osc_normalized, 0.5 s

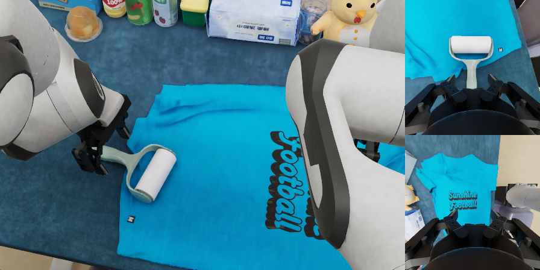R 325 -245 309, -3 0 -100, -100 0 3, 85. L 369 188 43, -7 -29 -95, -97 22 0, 85. Camera -113 -101 1055, 48 10 -87, 21 -98 0

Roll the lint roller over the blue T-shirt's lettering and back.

[0.000, 0.000, 0.000, 0.000, 0.000, 0.000, -1.00, 0.005, 0.006, -0.006, 0.000, -0.004, 0.000, 0.90]
